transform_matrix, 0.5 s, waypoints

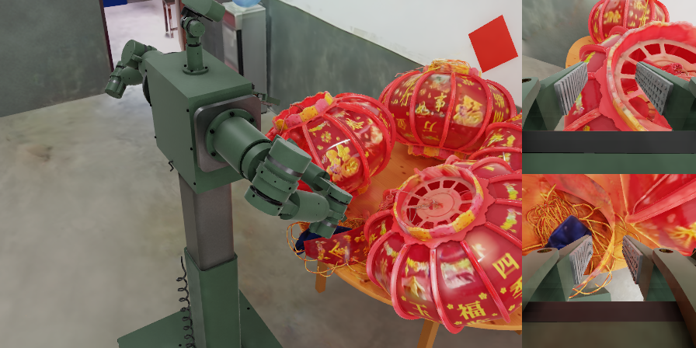R 503 -129 201, 46 -25 -85, -9 -97 23, 37. L 579 433 388, 89 -24 -40, -4 -89 45, 58. Base. Head 0 34. Camera -431 -1134 1298, 43 71 -56, 86 -52 0
right matrix: 0.884 -0.092 0.458 0.503 0.026 -0.969 -0.246 -0.129 0.466 0.230 -0.854 0.201; gripper: 0.037
left matrix: 0.463 -0.041 0.885 0.579 0.385 -0.890 -0.243 0.433 0.798 0.454 -0.397 0.388; gripper: 0.058
base: 0.000 0.000 0.000
head: 0.000 0.588

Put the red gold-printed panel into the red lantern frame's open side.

right matrix: 0.883 -0.092 0.460 0.519 0.028 -0.968 -0.248 -0.134 0.468 0.232 -0.852 0.188; gripper: 0.039
left matrix: 0.452 -0.055 0.890 0.596 0.377 -0.893 -0.247 0.428 0.808 0.448 -0.382 0.370; gripper: 0.050
